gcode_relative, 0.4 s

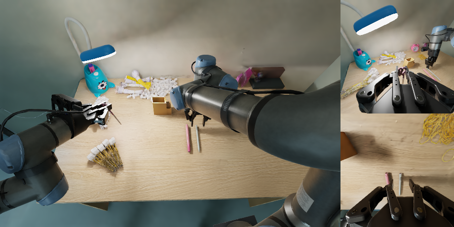R 486 -282 40, -33 6 -94, -18 -98 0, 50. L 515 87 247, 68 -57 -46, -60 -79 11, 22. Camera 104 -62 775, 53 -12 -84, -20 -98 1

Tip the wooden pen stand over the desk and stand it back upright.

T1 G91 G1 X0.1 Y-0.5 Z0.4 A-0.1 B-0.3 C0.0 S53.0
T2 G91 G1 X0.0 Y0.0 Z0.0 A0.0 B0.0 C0.0 S0.0
